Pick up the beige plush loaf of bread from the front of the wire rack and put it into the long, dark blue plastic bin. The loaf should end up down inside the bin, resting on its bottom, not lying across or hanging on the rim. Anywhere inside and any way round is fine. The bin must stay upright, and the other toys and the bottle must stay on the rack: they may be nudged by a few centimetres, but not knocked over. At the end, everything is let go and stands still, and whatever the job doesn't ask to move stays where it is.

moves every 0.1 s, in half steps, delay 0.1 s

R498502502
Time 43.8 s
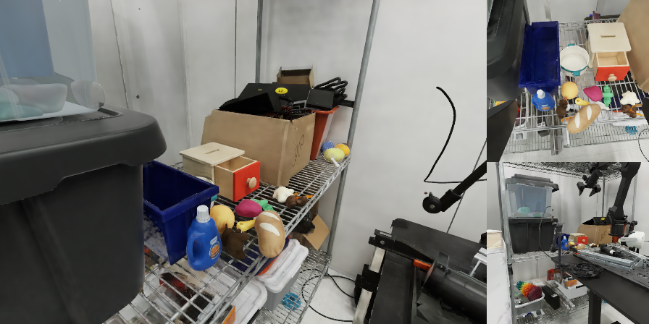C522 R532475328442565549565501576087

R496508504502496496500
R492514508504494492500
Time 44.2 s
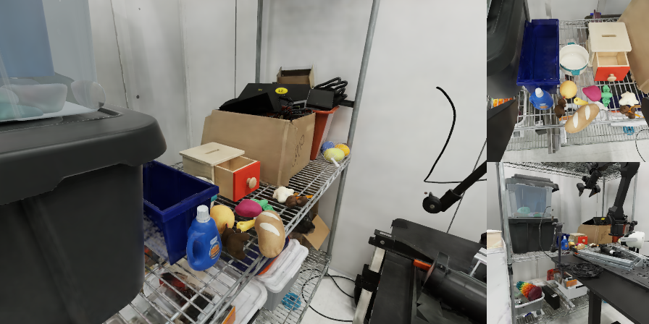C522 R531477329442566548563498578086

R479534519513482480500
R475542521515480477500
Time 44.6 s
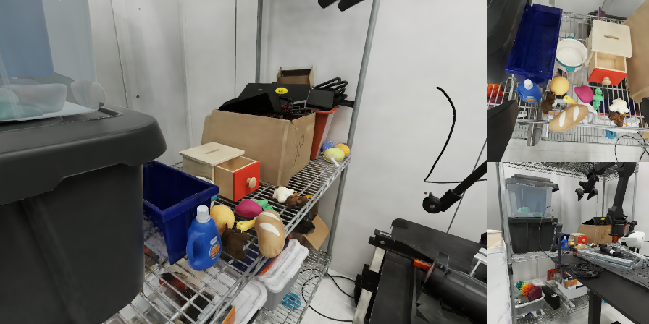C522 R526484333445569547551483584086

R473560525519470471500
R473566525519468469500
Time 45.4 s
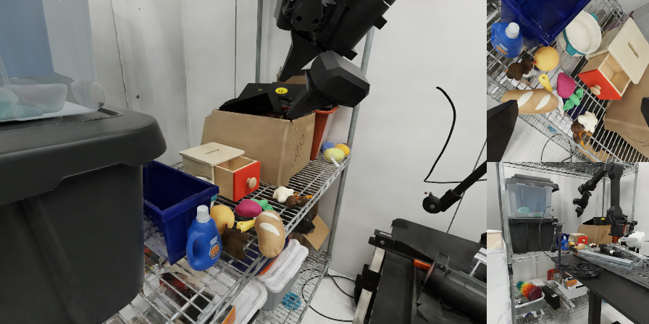C522 R516513342456579543492449586086

R486590511519456465500
R488590508517456465500
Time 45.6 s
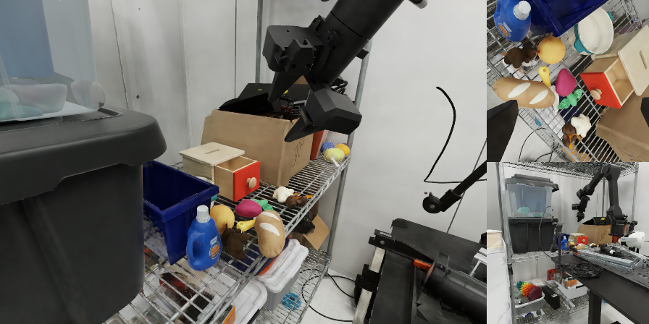C522 R515522343459581541473446580086

R492590506517456465500
R496588504517456467500
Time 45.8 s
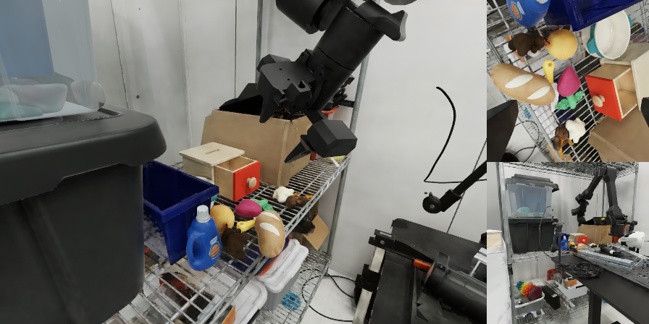C522 R514531344462584540455446571086

R500588500515458469500
R500582498513460470500
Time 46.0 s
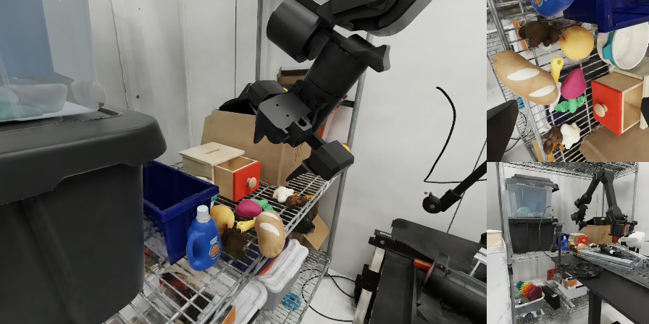C522 R514540344465585539439448559086

R504580496511460470500
R506576494511460472500
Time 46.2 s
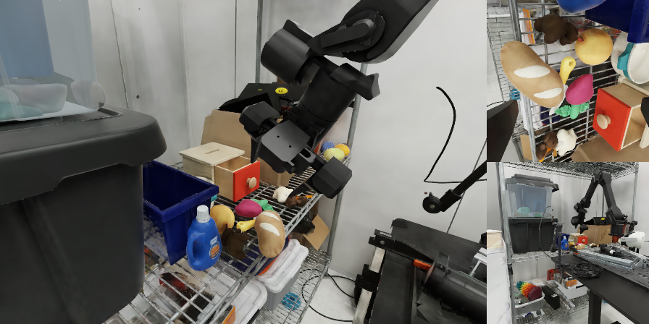C522 R514548343468587537426453548086

R508570492511462474500
R508564492509466478500
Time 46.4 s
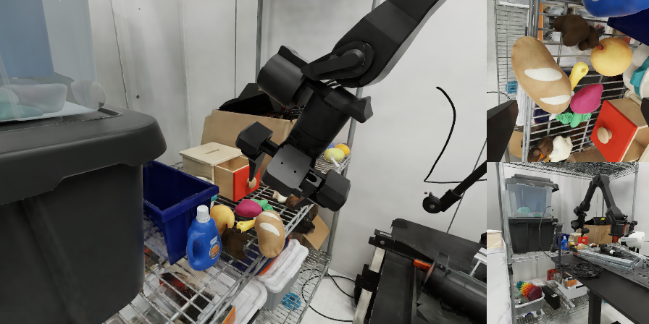C522 R515555343471589536416458535086

R510558492507470480500
R510550492507474482500
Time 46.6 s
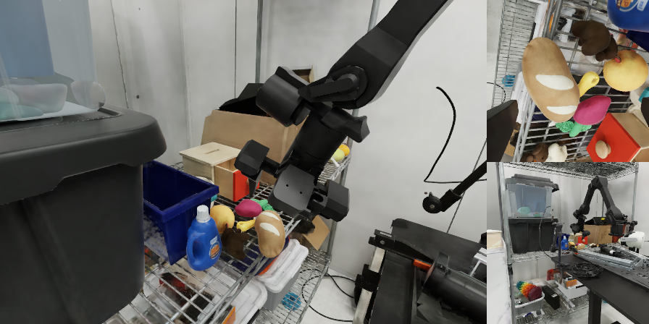C522 R516561342473590535410464524086

R508540492505478484500
R506532492504482488500
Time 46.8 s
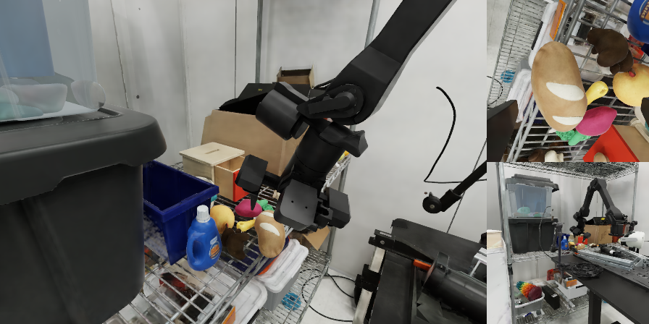C522 R517566341475590535406468515086

R506524494502488492500
R504514496502492496500
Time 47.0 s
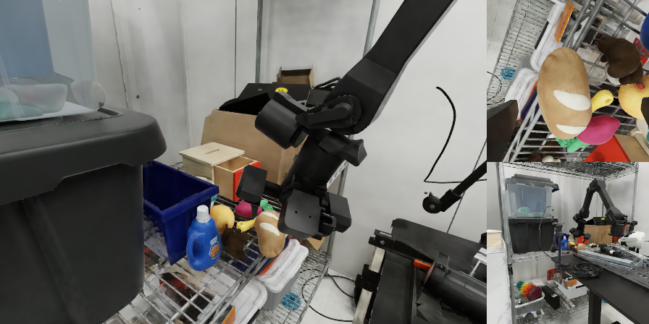C522 R517569340476591534405472509086

R502506500
hold
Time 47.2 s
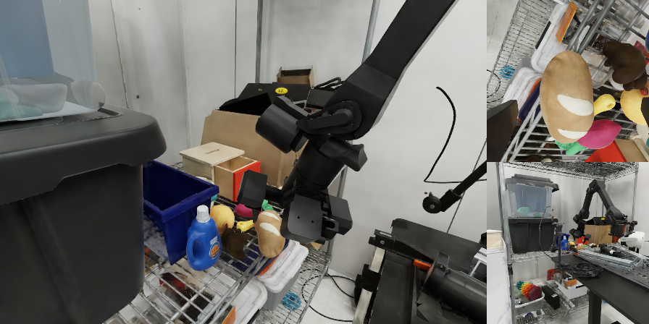C522 R518570340477591534404473507086

hold
hold
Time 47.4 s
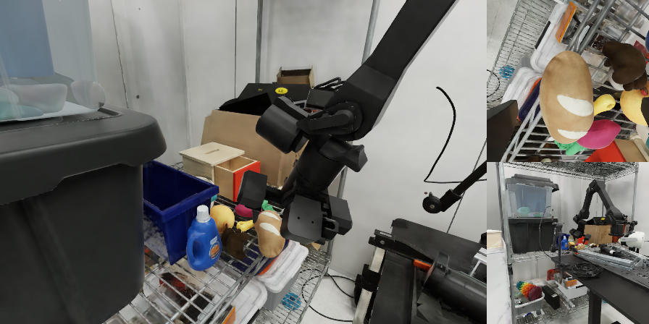C522 R518570340476591534404473507086

hold
R500510502504502496494
R500520504506502494494
R498526502508502494488
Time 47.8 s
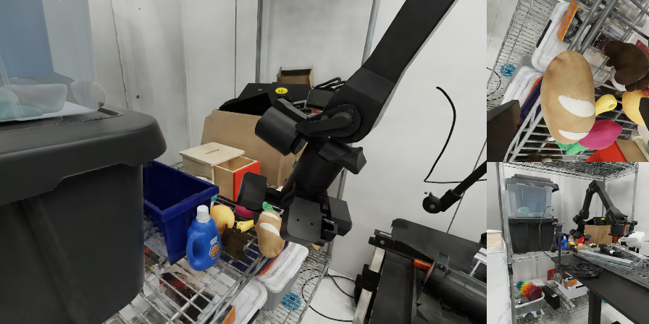C522 R518571340478591536404474507080

R498524504508502494488
R500516502506500496490
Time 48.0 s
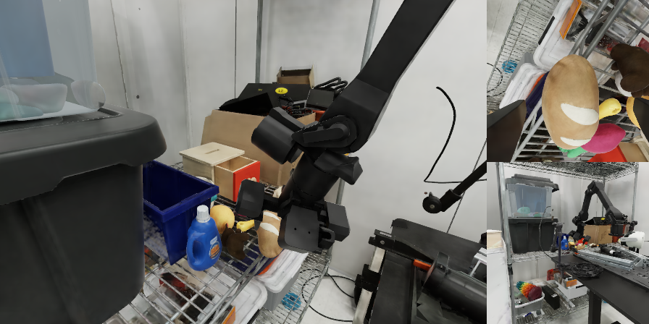C522 R518574341480590538403476506068

R498512502
R498516502504500498500
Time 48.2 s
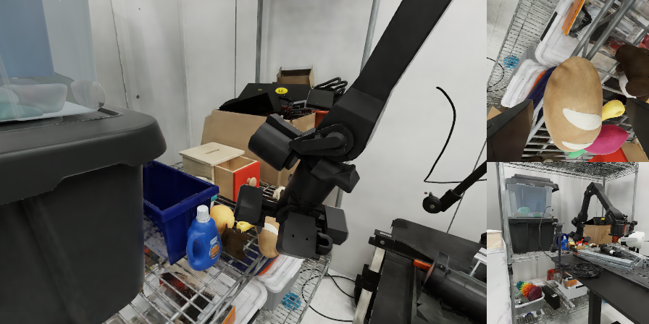C522 R518576341481590540403477506065

R500518502
R498514504
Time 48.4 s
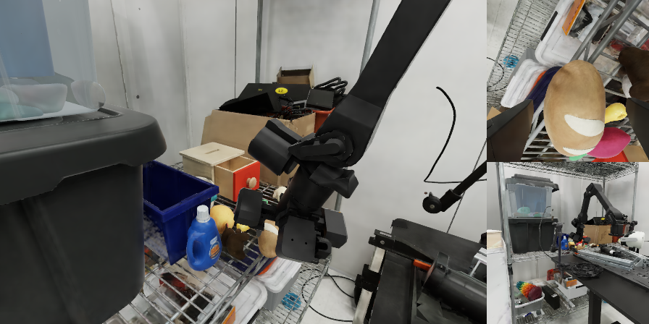C522 R518577341482589541403477506065

R498514504502500498500
R498514504
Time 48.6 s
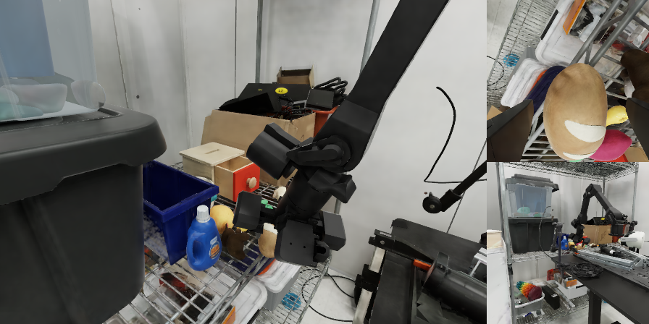C522 R517579341482589542403478506065

R498512502
R496510502
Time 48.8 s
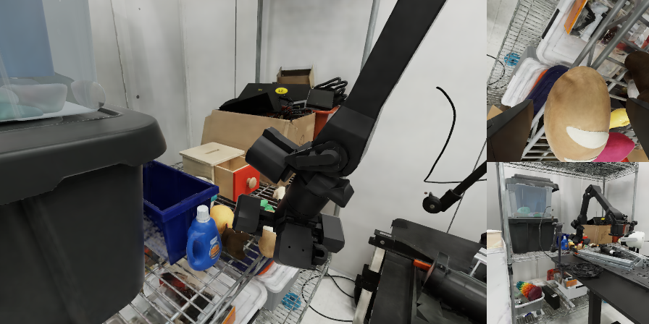C522 R517580342483589542403478506065

R498510502
R496508502
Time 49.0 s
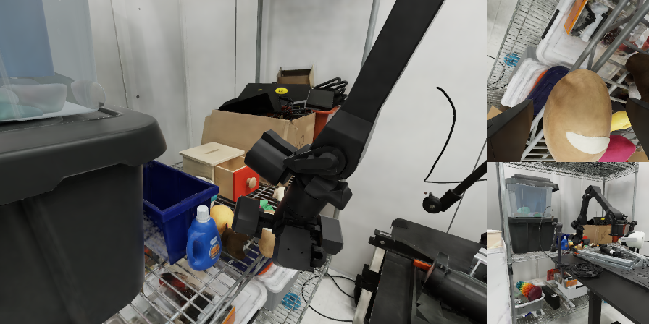C522 R517581342483589542403478506065

R498508502
R498508502
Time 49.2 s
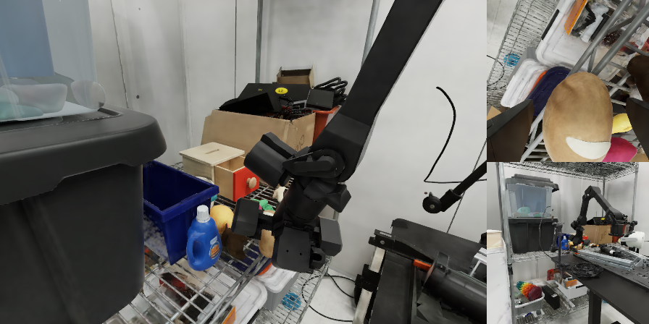C522 R517582342483589542403478506065

R500508502
R498506500
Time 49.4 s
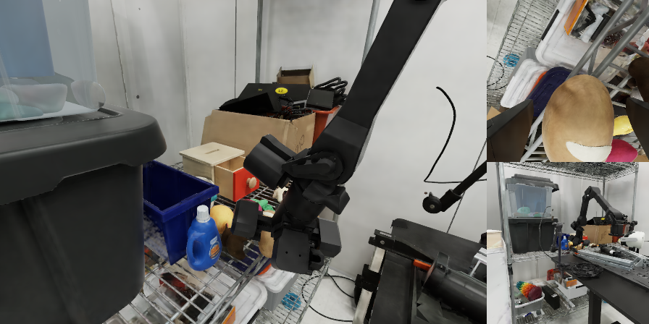C522 R517583342483589542403478506065

R496506502
R496510502
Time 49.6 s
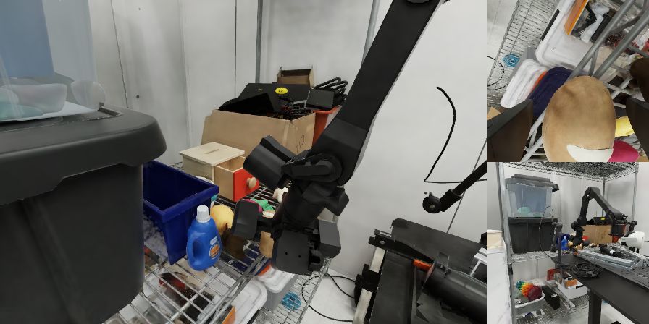C522 R517584342483589542403478506065

R498510502
R498510502
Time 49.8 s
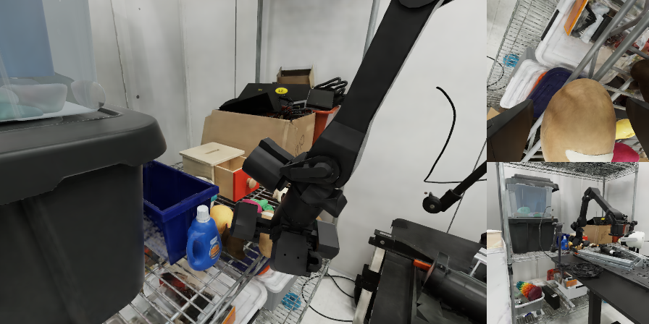C522 R516585343483589542403478506065

R498508502
R498504500500500500494
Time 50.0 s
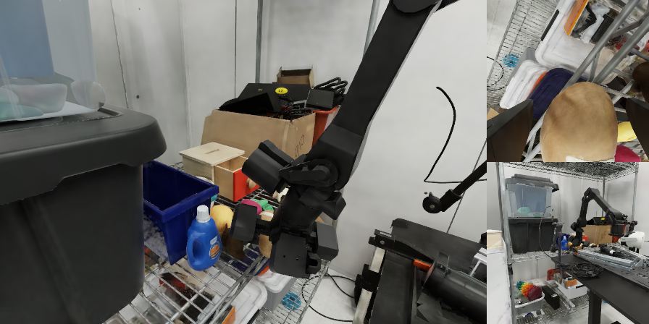C522 R516585343483589542403478506065

R500500498500500500494
R500498500500500500488
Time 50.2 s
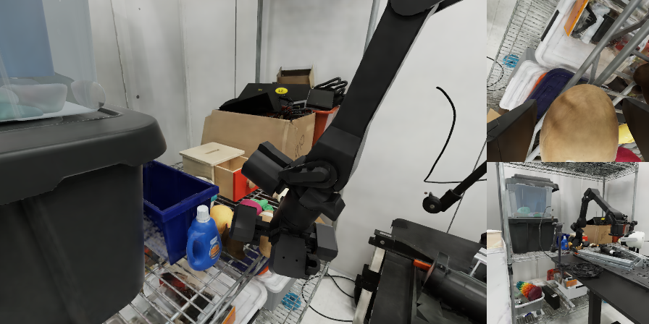C522 R516586343483589542403478506058

R500500500500500500488
R500500500500500500488
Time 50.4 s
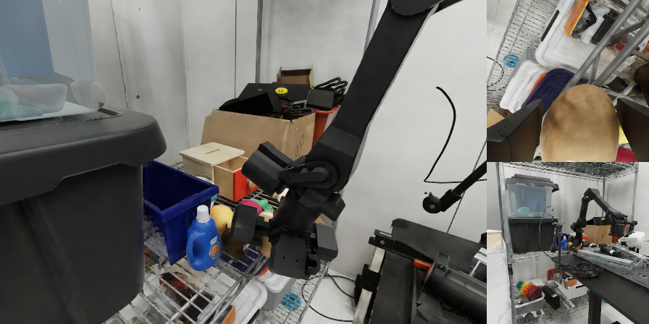C522 R516586343483589542403478506047

R500500500500500500488
R500500500500500500494
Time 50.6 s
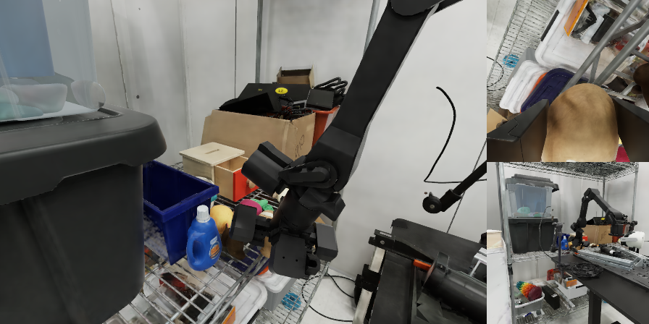C522 R516586343483589542403478506041

R500500500500500500488
R500500500500500500494
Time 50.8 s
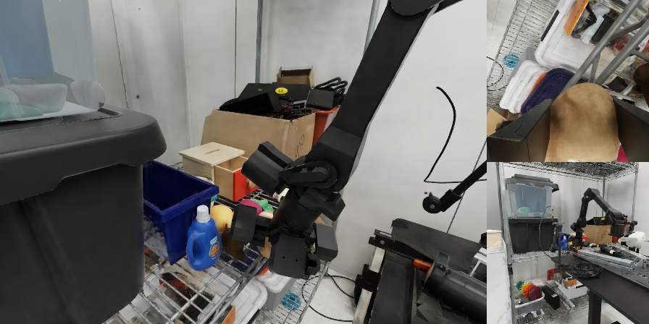C522 R516586343483589542403478506038

R500500500500500500494
R500500500500500500488
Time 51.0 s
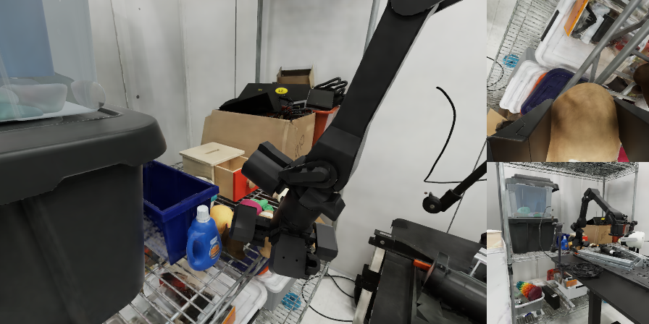C522 R516586343483589542403478506037

R500500500500500500494
R500500500500500500494
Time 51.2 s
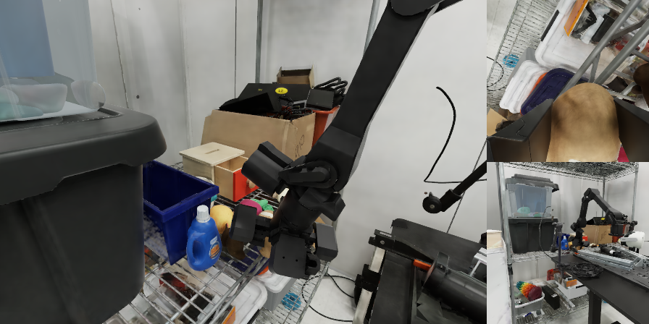C522 R516586343483589542403478506037

R500500500500500500494
R500488500500500500504
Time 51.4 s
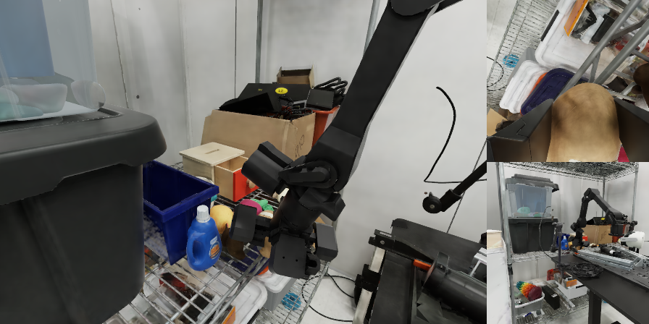C522 R516586343483589542403478506037

R502476500
R502470498
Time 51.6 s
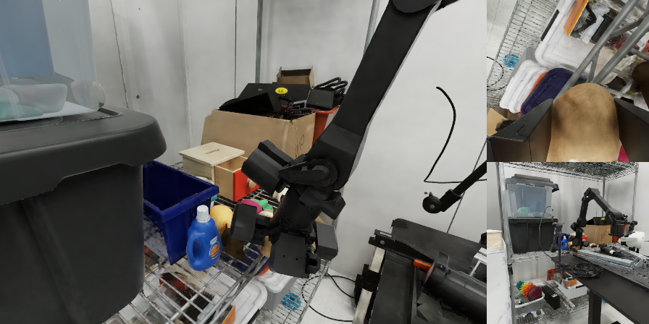C522 R516584343483589542403478506037

R506472498
R502470500
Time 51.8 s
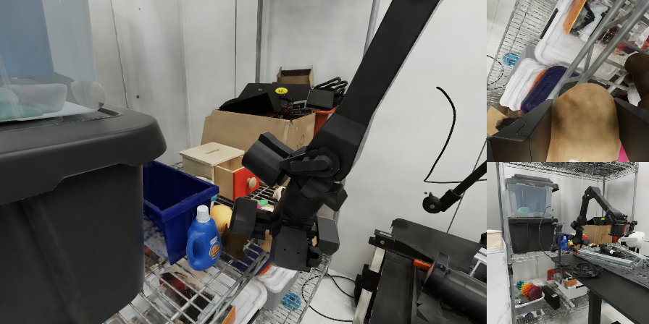C522 R516581343483589542403478506037

R502472502
R502472504
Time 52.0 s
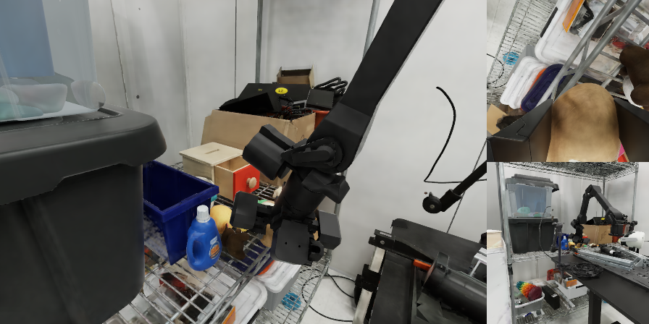C522 R516578343483589542403478506037

R502472504
R500470506
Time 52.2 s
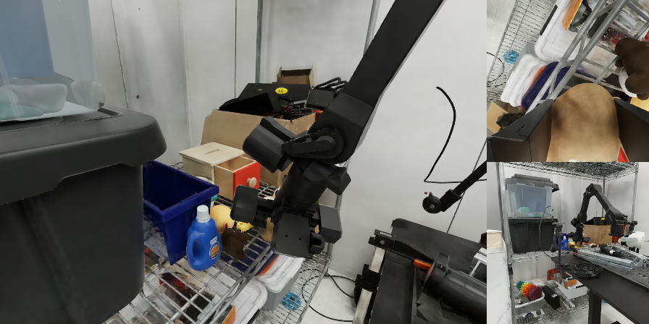C522 R516576343483589542403479506037

R500472506
R500472506
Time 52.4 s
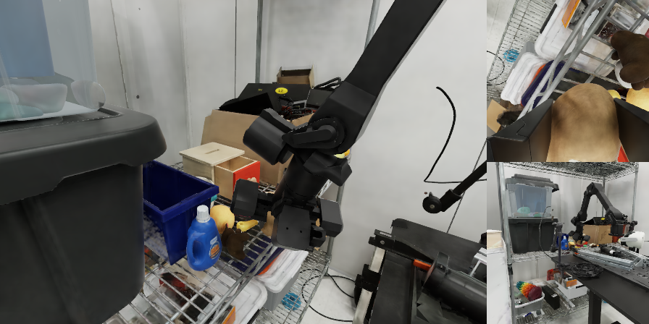C522 R516573344483589542402479506037

R500472506
R500472506
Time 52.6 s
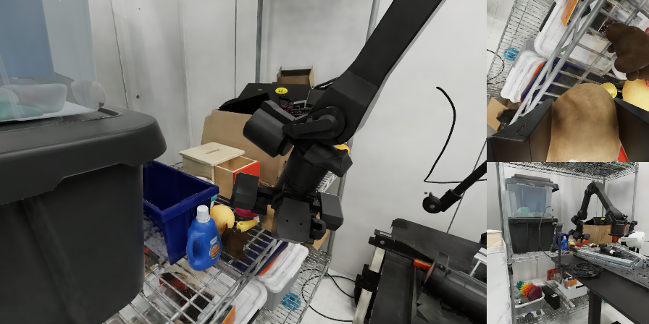C522 R516570345483589542402479506037

R500470506
R500470506
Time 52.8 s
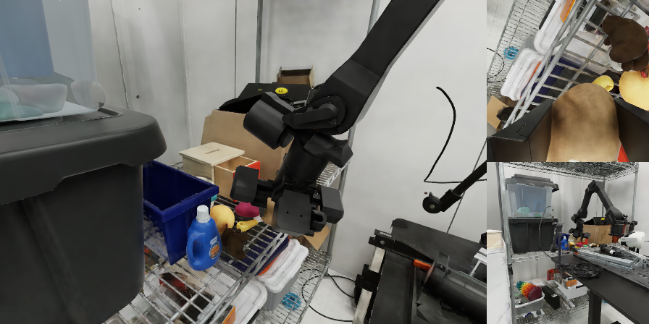C522 R516567345483589542403479506037

R500470506
R500470504
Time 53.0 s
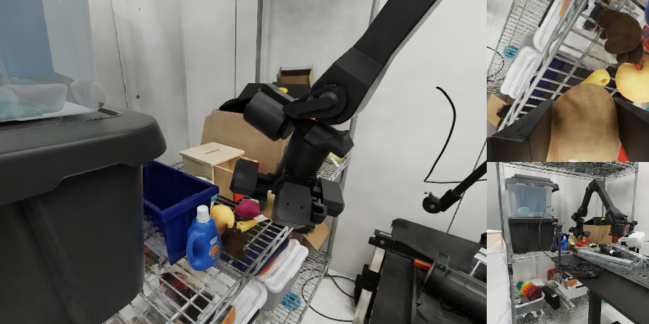C522 R516564346483589542403479506037

R500472504
R500484502
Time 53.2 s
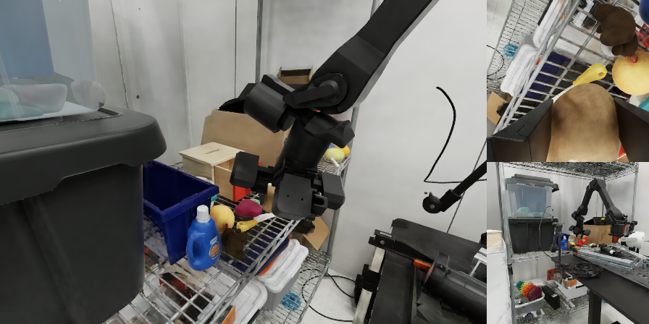C522 R516561346483589542403479506037

R500494502
hold
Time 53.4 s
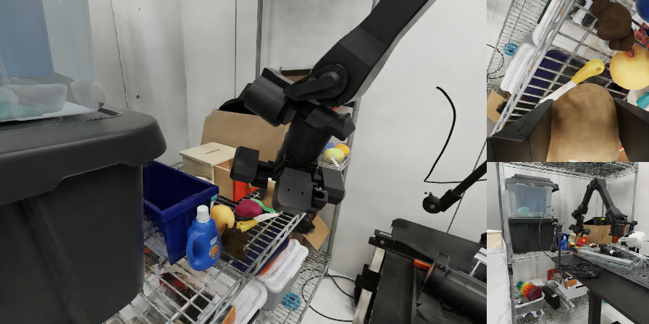C522 R516560347483589542403478506037

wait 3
R496500500500500502500
R494498502498504506500
R488494504496510512500
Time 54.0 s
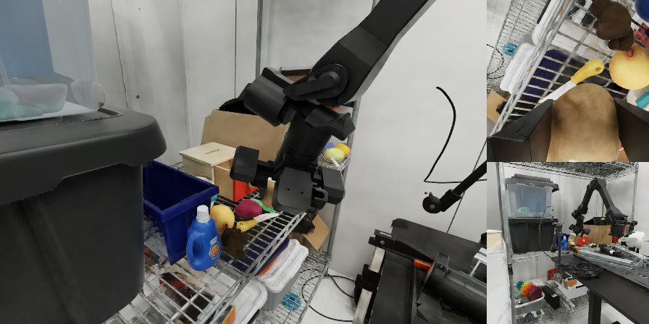C522 R516559347482589542403478506037

R480488505495516518500
R476486507493520522500
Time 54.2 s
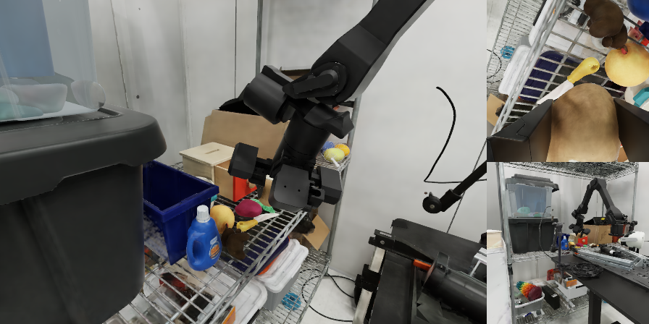C522 R514559347480589542404474510037

R470480509491524528500
R464478509489526532500
